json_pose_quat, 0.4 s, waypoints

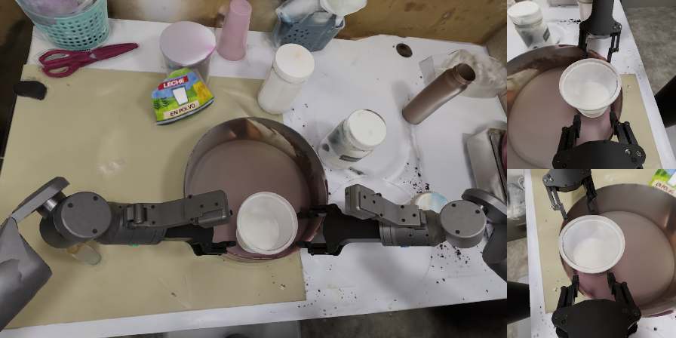R 271 -39 108, 16 74 -65, 97 -22 -1, 48. L 281 106 109, 4 -83 -55, -100 -4 0, 48. Camera 161 197 695, 36 -23 -90, -10 -97 21
{"right": {"position": [0.271, -0.039, 0.108], "rotation": [0.264, -0.713, -0.565, -0.321], "gripper": 0.048}, "left": {"position": [0.281, 0.106, 0.109], "rotation": [0.327, 0.635, -0.611, 0.342], "gripper": 0.048}}

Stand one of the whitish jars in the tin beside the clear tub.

{"right": {"position": [0.278, -0.054, 0.164], "rotation": [0.262, -0.711, -0.567, -0.323], "gripper": 0.047}, "left": {"position": [0.288, 0.107, 0.158], "rotation": [0.324, 0.634, -0.613, 0.342], "gripper": 0.047}}
